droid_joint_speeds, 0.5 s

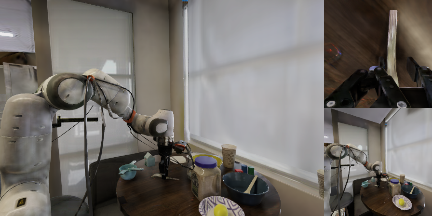R joints 12 5 5 -121 -1 125 -119, 523 164 19, -3 0 -100, -67 -74 2, 39. Camera 165 -555 427, 44 90 -7, 90 -44 -2

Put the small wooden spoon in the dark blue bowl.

[0.00, 0.00, 0.00, 0.00, 0.00, 0.01, 0.00, 0.55]
